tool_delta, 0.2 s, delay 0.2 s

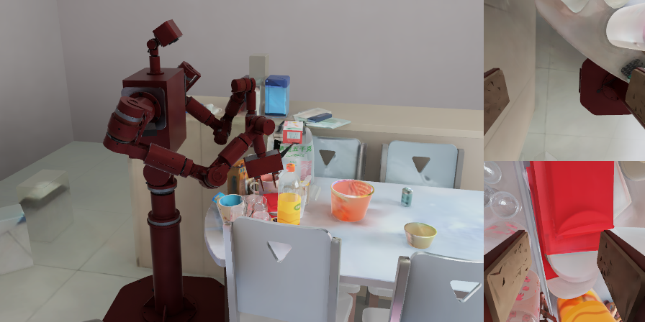R 108 765 1805, 23 96 14, 97 -24 8, 41. L 45 725 2252, 1 100 -2, -11 -2 -99, 74. Camera 897, 0 34 94, 100 0 0

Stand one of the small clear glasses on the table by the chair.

R440476444500464520515 L500500500500500500500
